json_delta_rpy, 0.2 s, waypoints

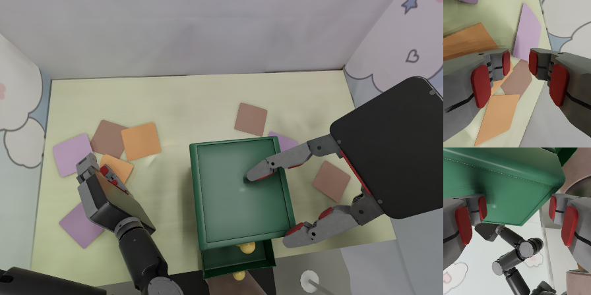R 274 -36 246, -26 61 -75, -94 -34 5, 106. L 427 359 30, 61 49 -62, 48 39 78, 39. Camera 285 102 629, 26 -14 -95, -11 -99 12

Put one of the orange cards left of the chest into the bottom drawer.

{"right": {"position": {"x": 0.1, "y": 0.1, "z": 0.0}, "rotation": {"roll": 0.0, "pitch": 0.1, "yaw": 0.0}}, "left": {"position": {"x": -0.5, "y": -0.4, "z": -1.6}, "rotation": {"roll": -0.2, "pitch": 0.3, "yaw": 0.1}, "grip": 0.36}}
